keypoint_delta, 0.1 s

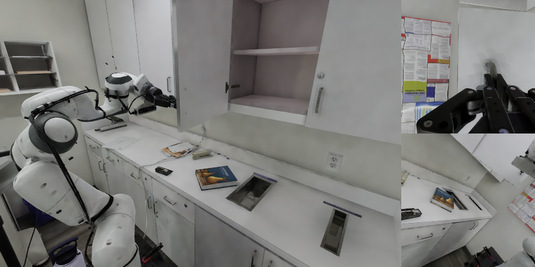R -98 178 822, 85 30 -44, 46 1 89, 10. Camera 755, 0 35 94, 100 0 0

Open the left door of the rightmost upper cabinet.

R499494506485503473514502527
